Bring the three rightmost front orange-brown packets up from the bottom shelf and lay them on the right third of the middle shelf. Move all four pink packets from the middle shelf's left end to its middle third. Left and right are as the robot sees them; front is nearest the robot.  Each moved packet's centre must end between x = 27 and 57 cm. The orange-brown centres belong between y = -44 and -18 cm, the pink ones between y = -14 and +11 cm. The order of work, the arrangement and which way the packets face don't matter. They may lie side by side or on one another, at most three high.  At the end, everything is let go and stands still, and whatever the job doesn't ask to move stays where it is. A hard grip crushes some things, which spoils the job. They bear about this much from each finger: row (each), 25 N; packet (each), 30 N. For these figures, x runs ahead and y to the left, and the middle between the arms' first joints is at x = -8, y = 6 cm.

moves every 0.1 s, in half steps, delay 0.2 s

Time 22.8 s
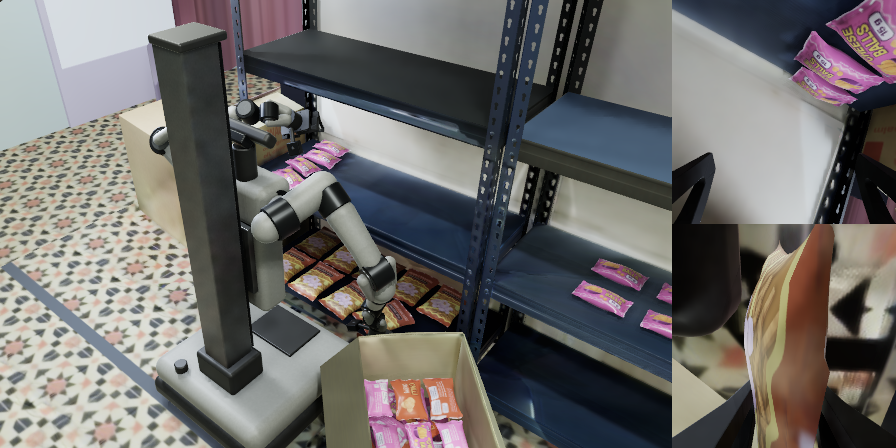C535 R526873589497600496562505578033e520747549 L476713687550564558413537534089e364708664

R499500498500500500494
R500500500500500500495
R500500500500502500494
R500500500500502500495
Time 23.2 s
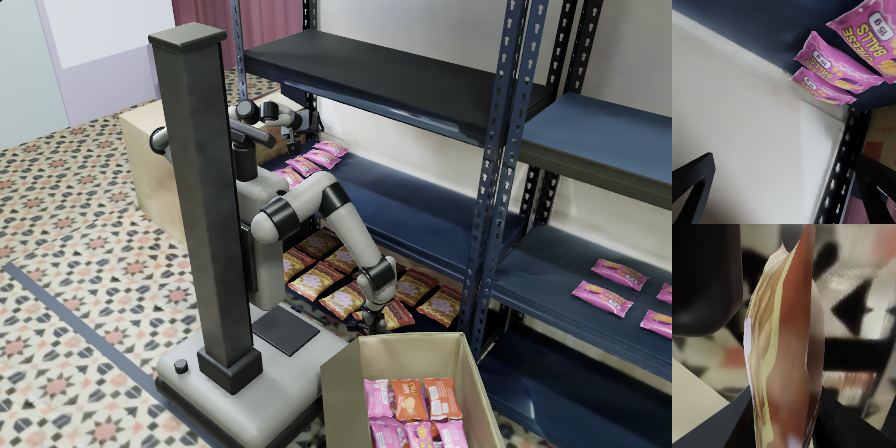C535 R526873589497600496562505578029e520747549 L476713687550564558413537534089e364708664

R502500499500500500495
R503500500500500500507
hold
hold
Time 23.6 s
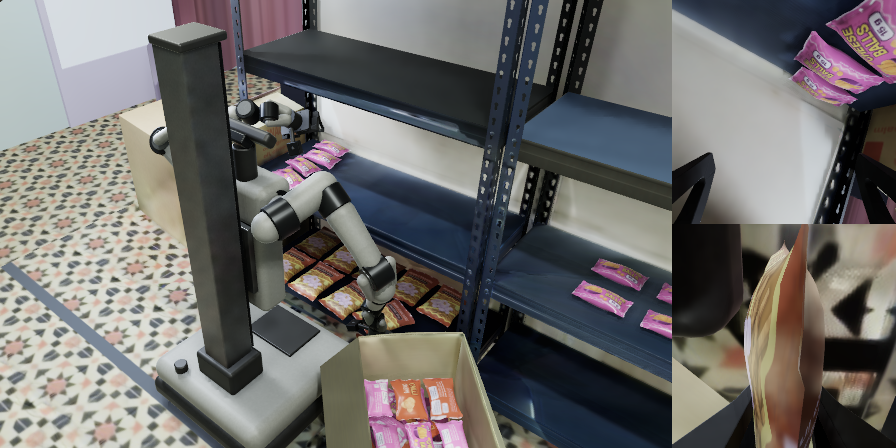C535 R526873589497600496562505578028e520747549 L476713687550564558413537534089e364708664

hold
R500494500
R498486501
R500480503
R503476497
R508478493
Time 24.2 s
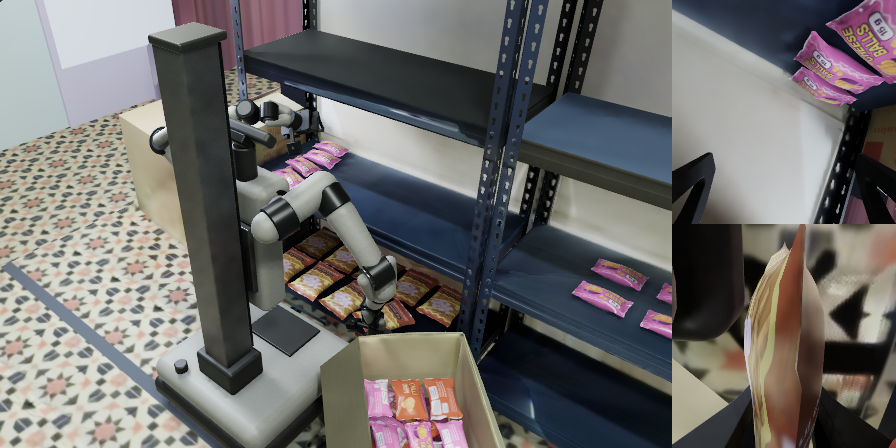C535 R525872590496600497561505579028e520746548 L476713687550564558413537534089e364708664

R508482493
R506490495
R502496496
R500500494
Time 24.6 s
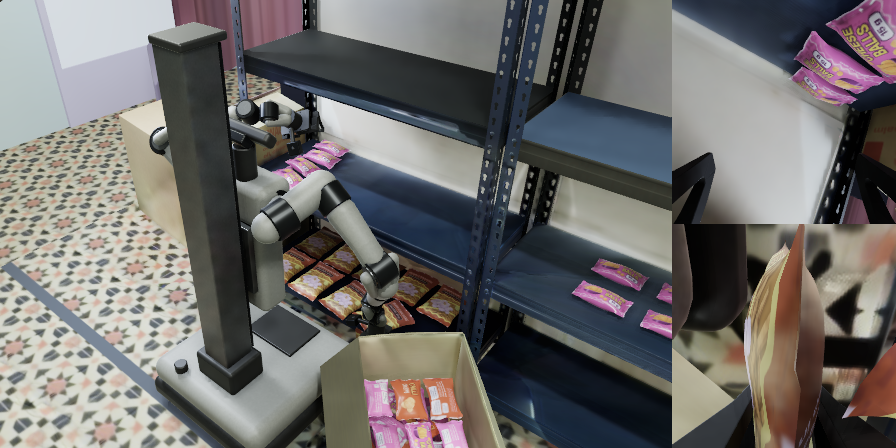C535 R526868590496600497561505579028e521743547 L476713687550564558413537534089e364708664

R502500496
R502500496
R502500496
hold
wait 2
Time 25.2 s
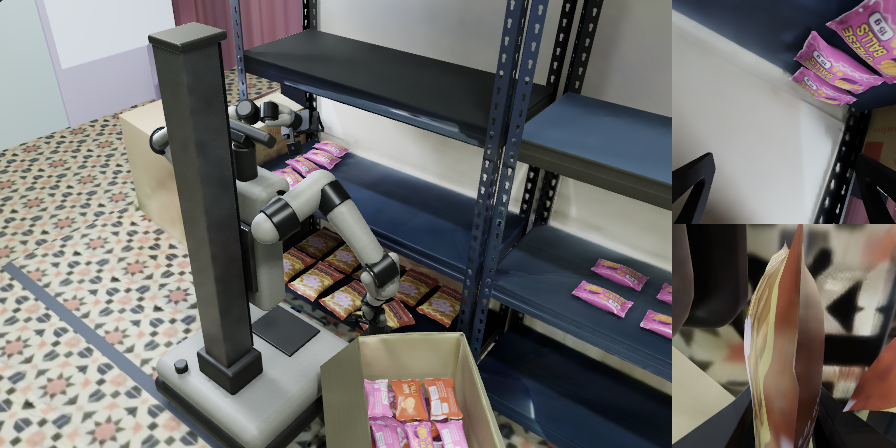C535 R526868590496600497561505579028e522743547 L476713687550564558413537534089e364708664

hold
R500472497502496499500
R499444496503492497500
R505420496505490496500
R513408494506488495500
R513402494510488496500
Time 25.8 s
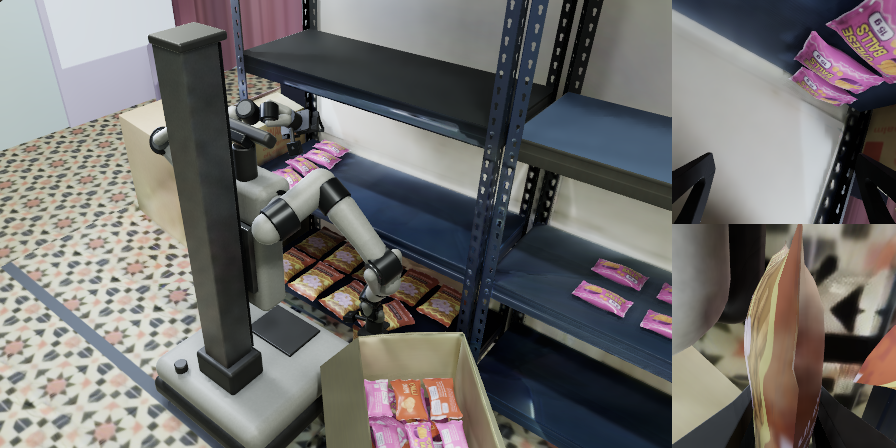C535 R523863589495600497559505581028e523738545 L476713687550564558413537534089e364708664

R513402494512490495500
R512398495516490494500
R503394500521490497500
R506390500529490496500
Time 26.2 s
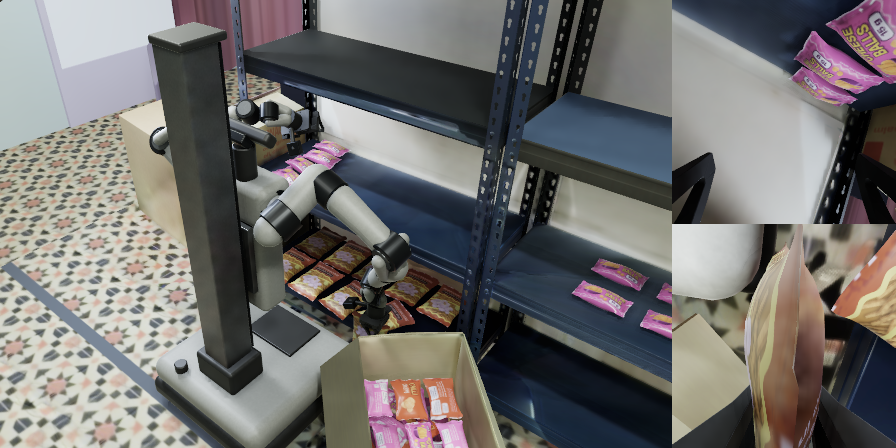C535 R524844587498600501553500585028e527721538 L476713687550564558413537534089e364708664

R511388498532492494500
R509386495530494495500
R506386495531496496500
R509386492529496496500
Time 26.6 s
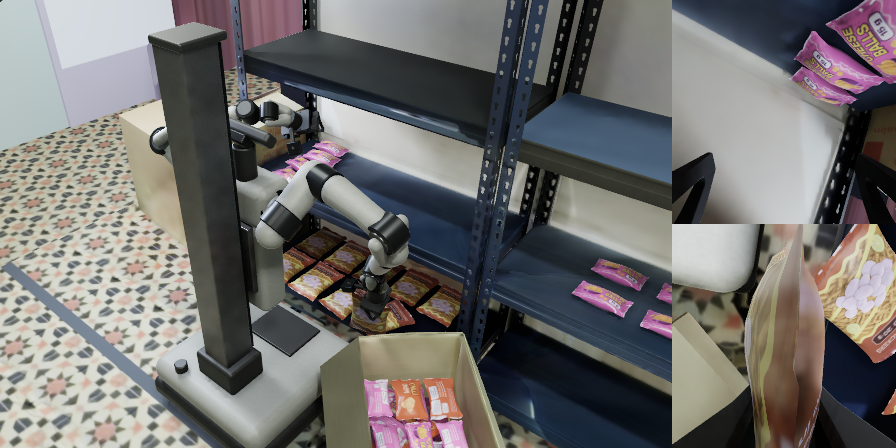C535 R523822587498598519547484587028e523701528 L476713687550564558413537534089e364708664

R508388485523496496500
R511386482520496496500
R511386482519496497500
R513390475513496497500e394444455
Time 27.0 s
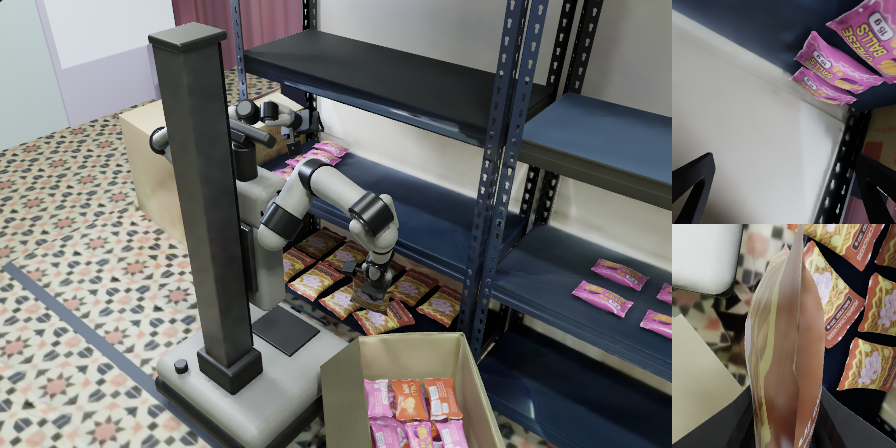C535 R524797585498592538544466583028e509680519 L476713687550564558413537534089e364708664

R510390472510498499500e388458454
R522386473507498496500
R526386469505498496500
R511390467
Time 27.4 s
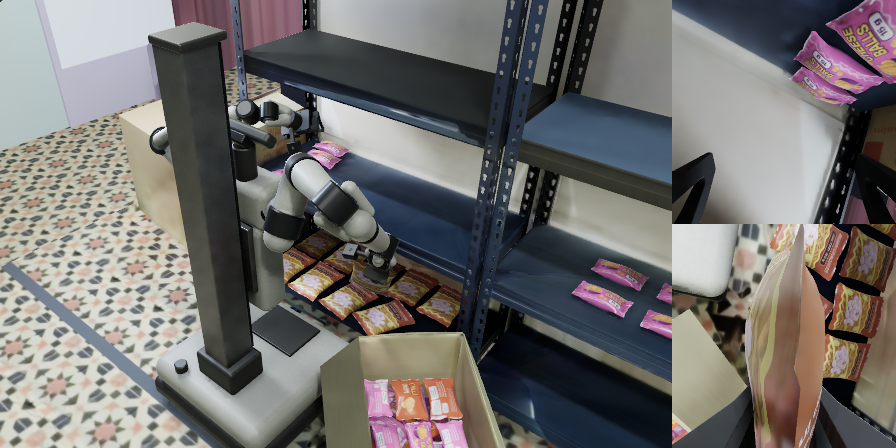C535 R523778580496589545542460581028e492670511 L476713687550564558413537534089e364708664

R512392465503496500500
R515392468504496499500e425498484
R519394467505500496500e434502486
R534392478512504489500
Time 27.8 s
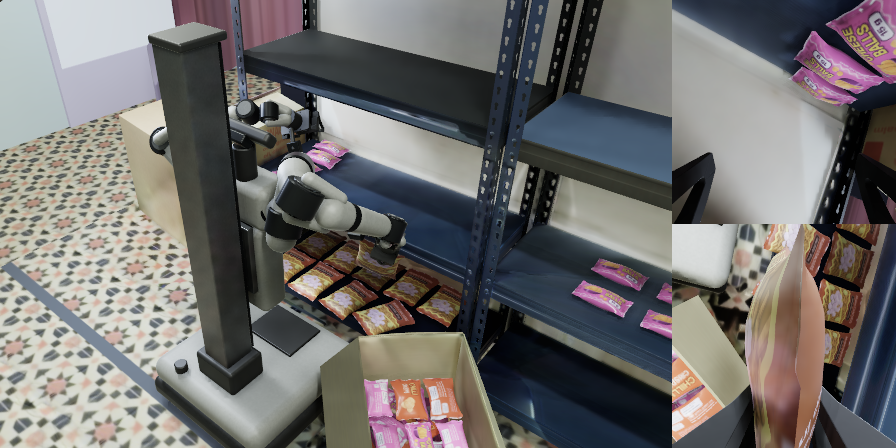C535 R527754573495588547541459581028e472664507 L476713687550564558413537534089e364708664

R543394489519504486500
R550406499525506480500
R556410509530510476500
R549430516528508481500
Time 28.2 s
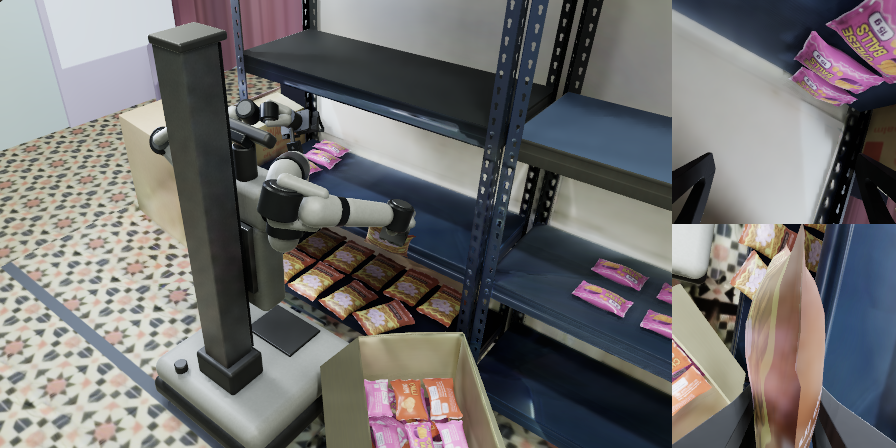C535 R534733570502583556540449576028e463664505 L476713687550564558413537534089e364708664

R539448517521506484500
R521474511512502492500
R507488508505498496500
R504494502
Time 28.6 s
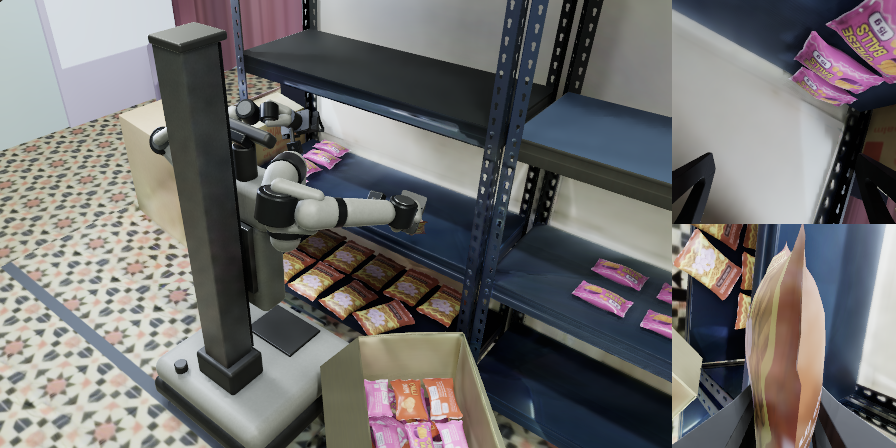C535 R542721571514573567538433564028e461666504 L476713687550564558413537534089e364708664

R503494503
R504494502
R503494503
R503496500
hold
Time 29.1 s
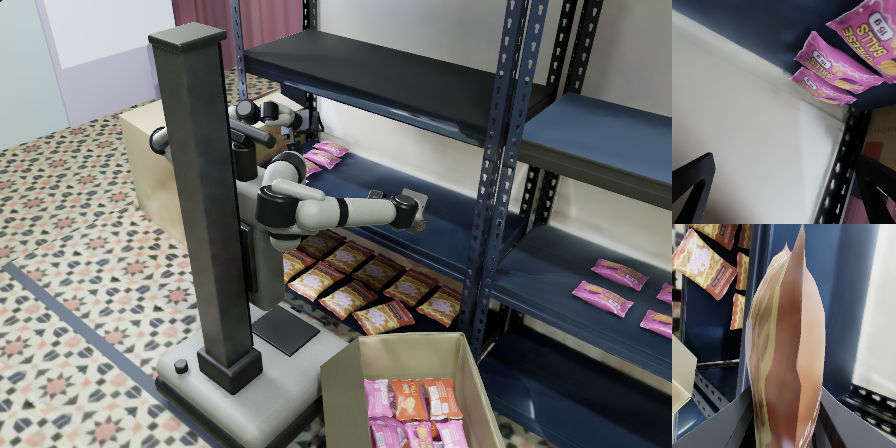C535 R543721572515572568538432563028e462666504 L476713687550564558413537534089e364708664

hold
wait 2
R518506521506506495500
R537512539509512489500
R558526566512518487500
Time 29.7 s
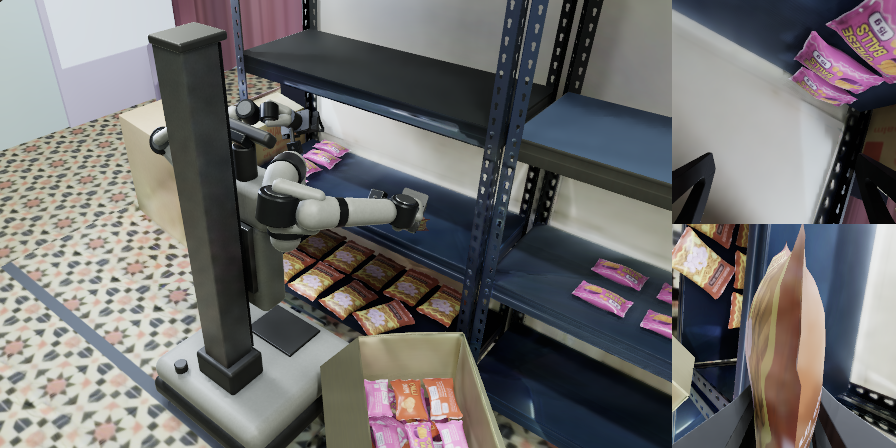C535 R543720572515571568537432563028e462666504 L476713687550564558413537534089e364708664

R569532588514520483500
R576540599515522481500
R574546603514520483500
R573554601509518486500
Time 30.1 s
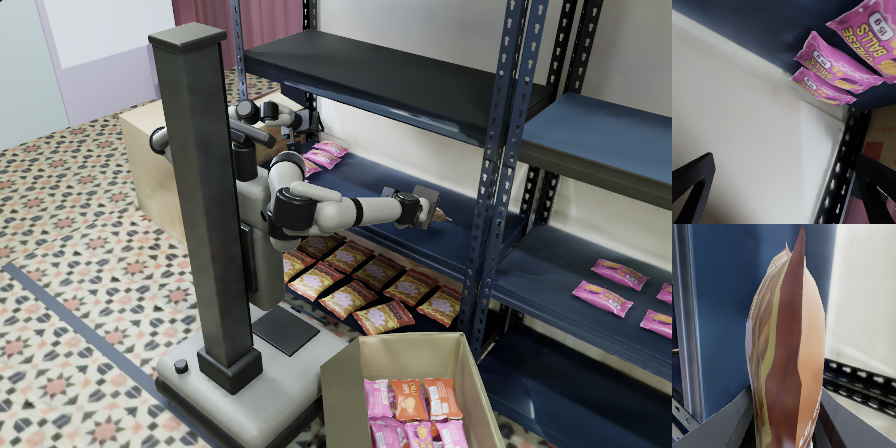C535 R556722583533561571536422551028e471667504 L476713687550564558413537534089e364708664

R573556601508518488500
R574560597506516489500
R573558596508514491500
R558556582508510493500
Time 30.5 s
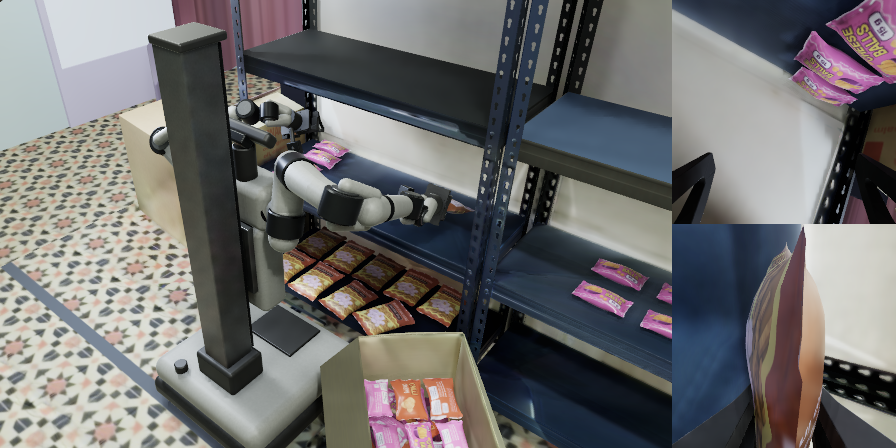C535 R575731605554548569531412537028e497671513 L476713687550564558413537534089e364708664

R544554565505506496500
R535550552503504497500
R540546542502504496500
R529542536503502497500
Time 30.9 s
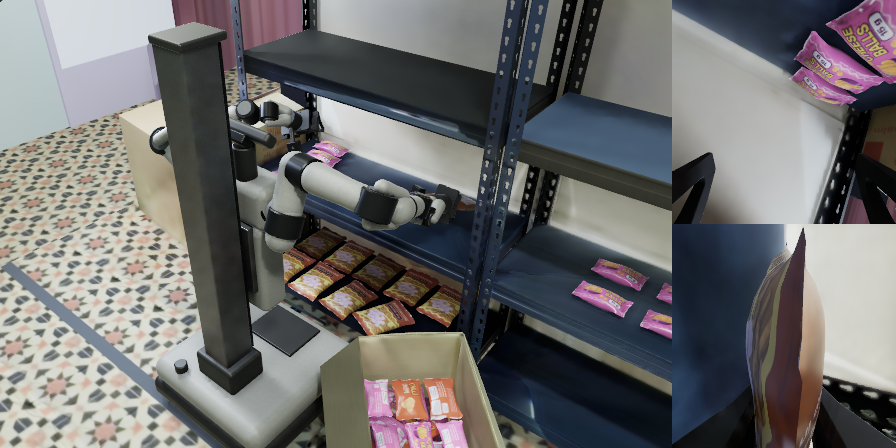C535 R587740621561541568527409530028e516680525 L476713687550564558413537534089e364708664

R522540531503502497500
R510526515500502500534
R503514503498502501534
R500506497498500501522
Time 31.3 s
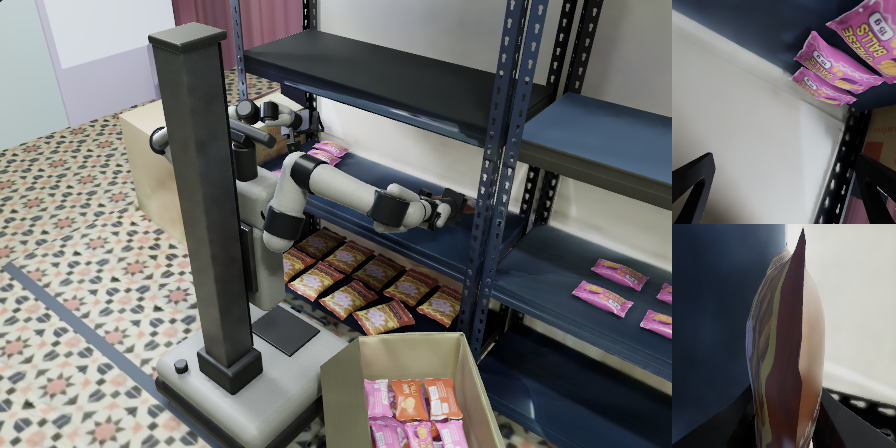C535 R593747628563537568526407527034e523686532 L476713687550564558413537534089e364708664

R502504496498500501505
R500504497
R502504496
R502504496
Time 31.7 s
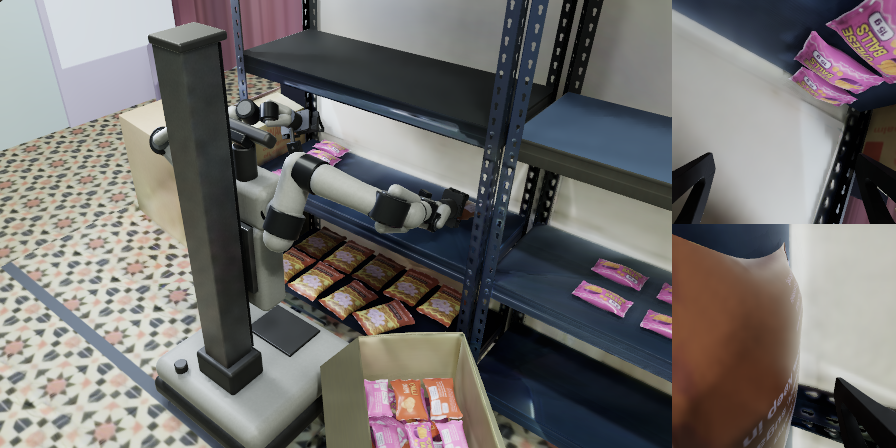C535 R593747628563537568526407527061e523687533 L476713687550564558413537534089e364708664

R502502496
hold
hold
hold
hold
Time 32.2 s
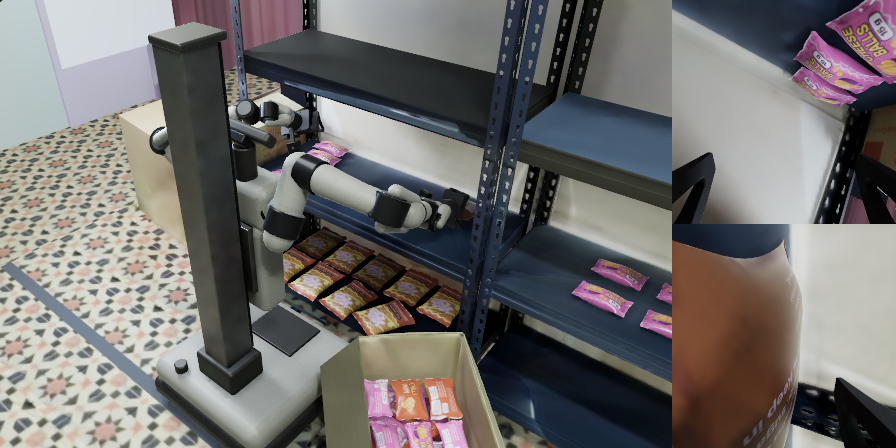C535 R594747628563538568526407527061e523687533 L476713687550564558413537534089e364708664

R480498480
R460494458
R436494433497498503529
R430484423496496501529
R419468411488488508516
R413462403480480517500
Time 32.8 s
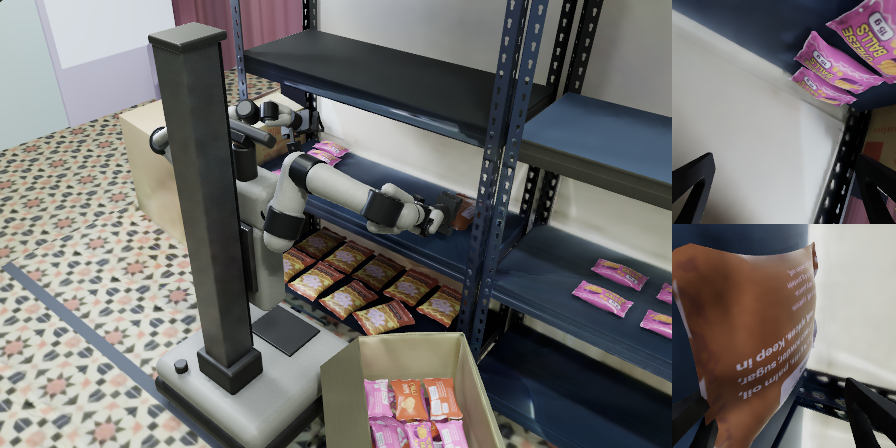C535 R585748618561541568528409530080e516682525 L476713687550564558413537534089e364708664

R412460396476478521500
R412468394476480521500
R405496397476486524500
R403516399476492527500
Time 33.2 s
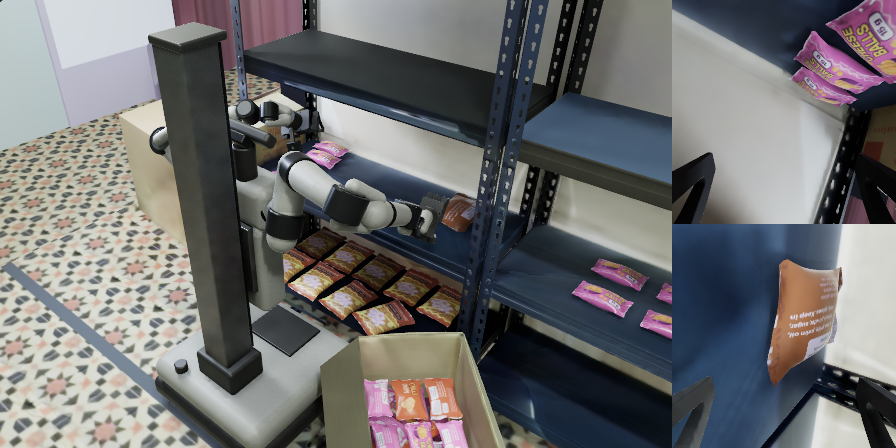C535 R566741600545557569533418547089e495671512 L476713687550564558413537534089e364708664

R406552414480498528500
R417574426483504526500e443506486
R426608458487508522500e489514494
R440616486491510514500
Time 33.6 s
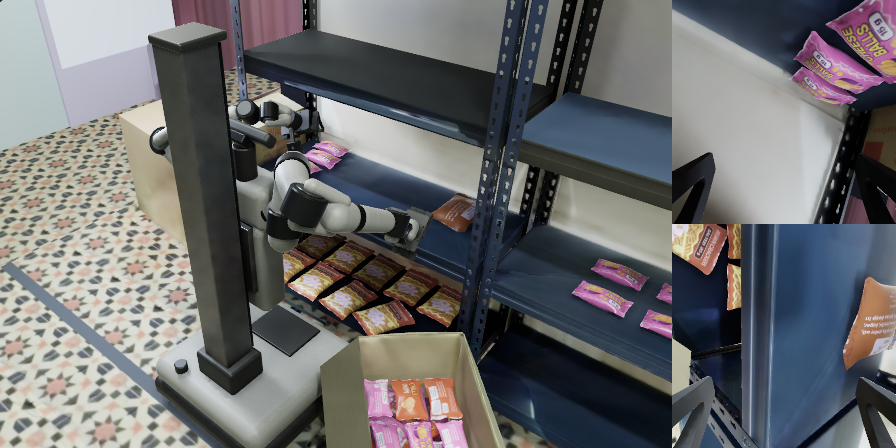C535 R549747580530575559545434561089e476667506 L476713687550564558413537534089e364708664

R461624516491510505500
R462632533493508504500
R464632544494504500500
R467634545494506500500
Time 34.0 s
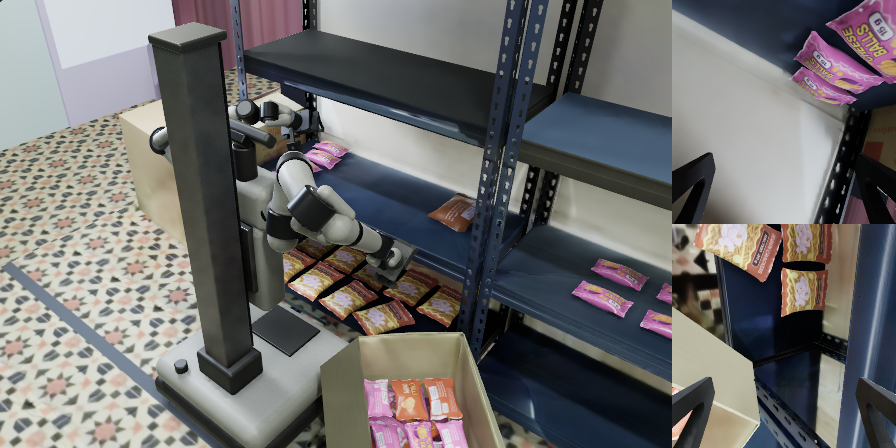C535 R539771577528582551555443561089e483671508 L476713687550564558413537534089e364708664

R461636550496506501500
R452636555496502501500
R448634556497502500500
R452630561497502497500
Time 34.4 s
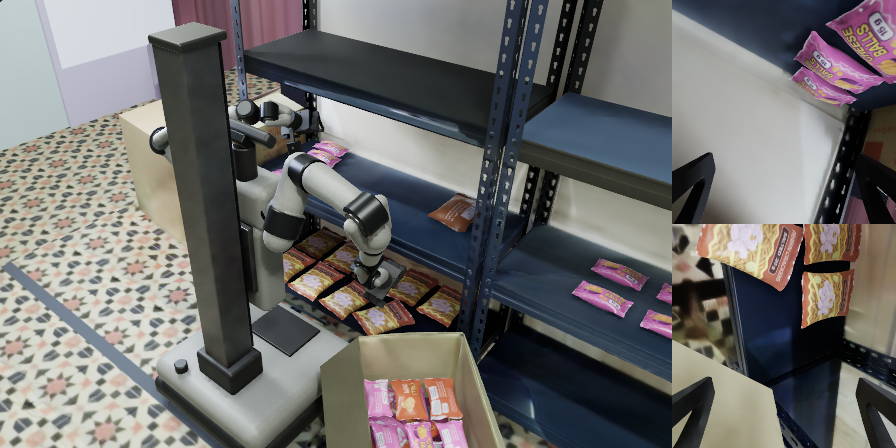C535 R534797585533583546557444560089e511685520 L476713687550564558413537534089e364708664

R444632557497502500500
R440632553497504500500
R437628537496504501500
R435622533494502502500
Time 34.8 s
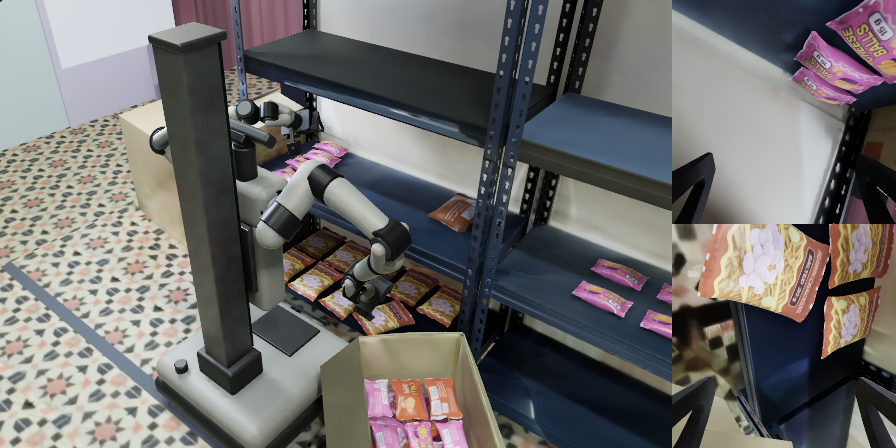C535 R529822598538581544557442559089e525713534 L476713687550564558413537534089e364708664

R455584534
R471554533502502499500
R486522520e482538497
R494508502e489518491
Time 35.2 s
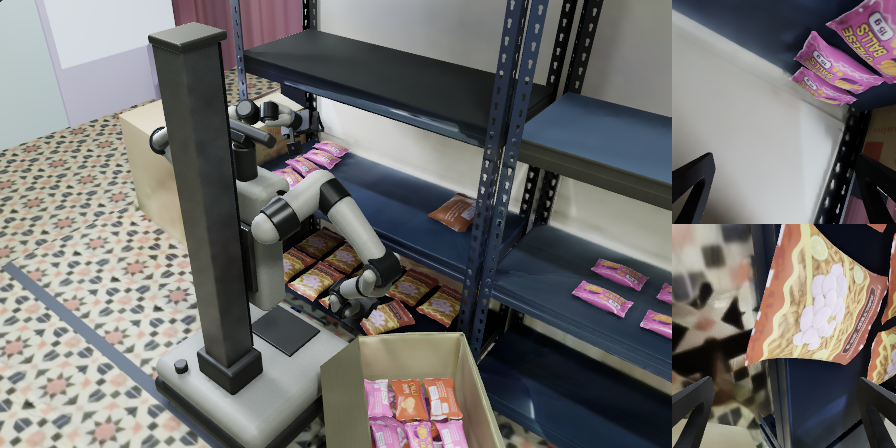C535 R520842603538583540558445560089e522736540 L476713687550564558413537534089e364708664

R486504493
R495502494
R495500497
R495500497
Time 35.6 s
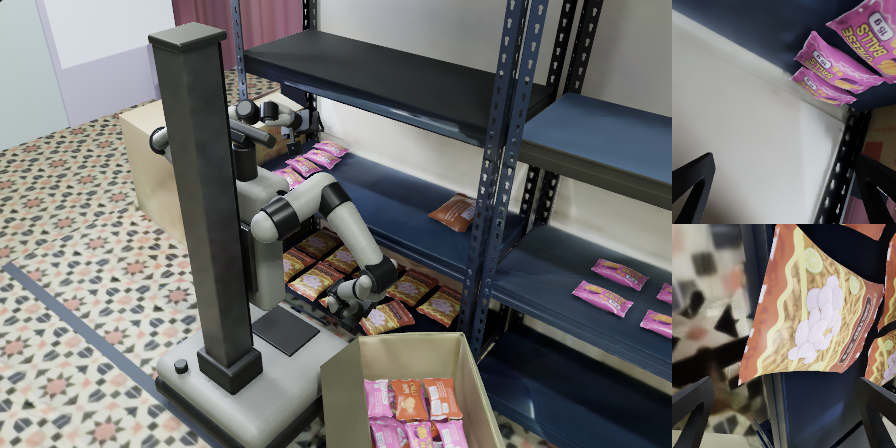C535 R520845606540582541558442558089e520741540 L476713687550564558413537534089e364708664

R494500500
R494502500
R494500500
R497500500
